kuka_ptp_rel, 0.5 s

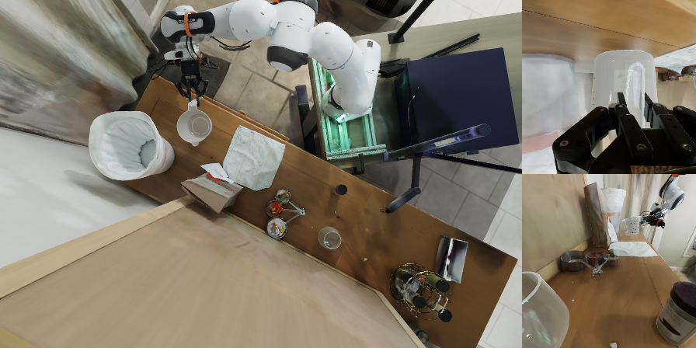R joints -19 39 -8 -95 64 88 -136, 611 -39 107, 6 93 -35, -100 8 4, 25. Camera 393 327 1368, 0 -4 -100, -99 14 0

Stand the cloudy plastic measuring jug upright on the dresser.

PTP_REL {A1 -2.10, A2 4.13, A3 1.46, A4 2.06, A5 1.94, A6 -2.45, A7 -1.03}
GRIP(0.0)
